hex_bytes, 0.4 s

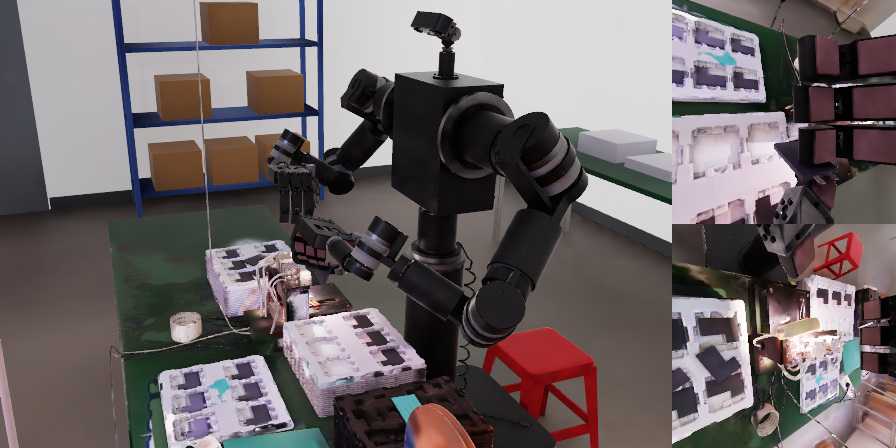R -96 668 1922, 84 36 -40, -48 19 -86, 93, tips -33 88 163, 17 185 206, 12 210 182, 11 232 154. L -38 720 1613, 41 60 69, 89 -11 -44, 0, tips -15 -100 157, -25 -92 115, -29 -106 88, -26 -124 63. Camera 985, 0 34 94, 100 0 0

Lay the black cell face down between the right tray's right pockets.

8A8A666677D484D80E336800800800800800800800800800800800800A3C6E075C924534B57FFF800800800800800800800800800800800800
